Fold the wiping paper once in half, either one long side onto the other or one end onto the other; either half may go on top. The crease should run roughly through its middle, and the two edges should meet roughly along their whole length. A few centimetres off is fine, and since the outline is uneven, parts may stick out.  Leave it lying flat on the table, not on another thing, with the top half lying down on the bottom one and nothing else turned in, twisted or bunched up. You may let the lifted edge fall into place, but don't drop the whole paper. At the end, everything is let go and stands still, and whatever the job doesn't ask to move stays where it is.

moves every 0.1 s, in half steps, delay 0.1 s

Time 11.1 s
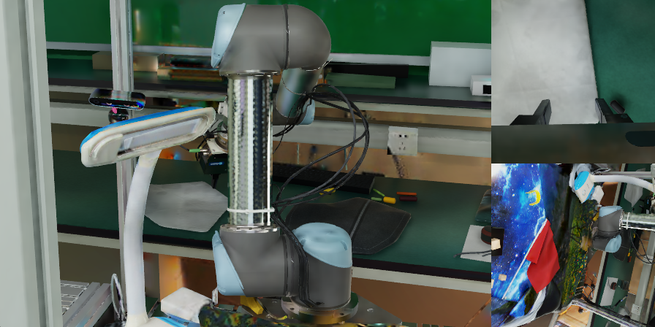C518 R487681748480589541593504537047

R490526573530486507500
R493520558524488504500
R494514542518492504500
R498510524512496503500
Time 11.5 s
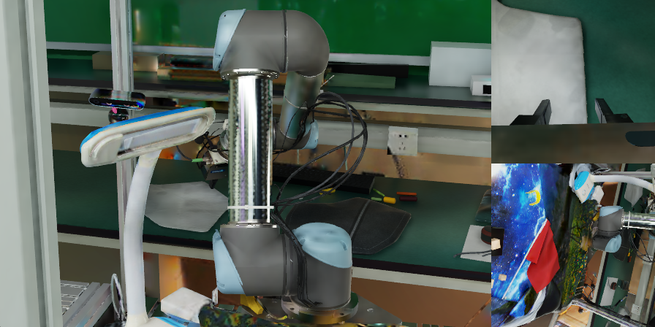C518 R485684760473580553590501544047

R499506510
R500504502
hold
hold
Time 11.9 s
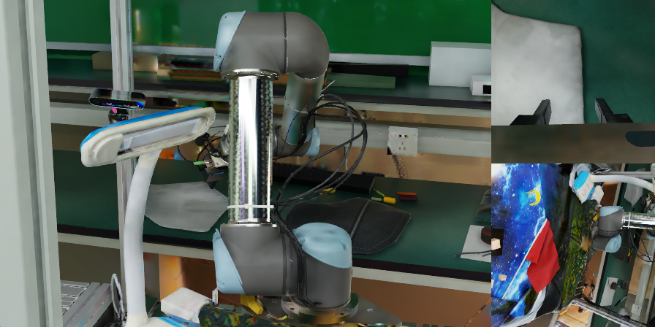C518 R485685761472579555589500545047

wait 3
R500502500
R500504500
R500506500
R500506500
